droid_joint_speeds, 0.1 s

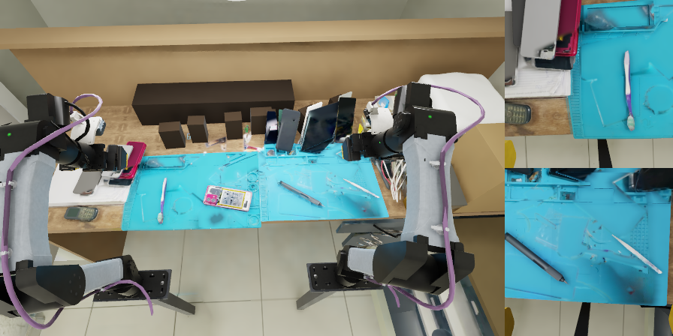R joints -14 73 86 -79 -9 -15, 262 -349 275, 43 6 -90, 5 -100 -4, 87. L joints 9 71 85 -79 4 9, 258 339 277, 43 -1 -90, -2 -100 0, 87. Camera -143 -33 850, 54 -2 -84, -4 -100 0

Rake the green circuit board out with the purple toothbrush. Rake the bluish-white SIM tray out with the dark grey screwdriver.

[-0.10, -0.37, -0.83, 0.57, -0.39, -0.36, 0.14, -0.30, -0.51, -0.93, 0.60, -0.17, -0.37, 0.15]
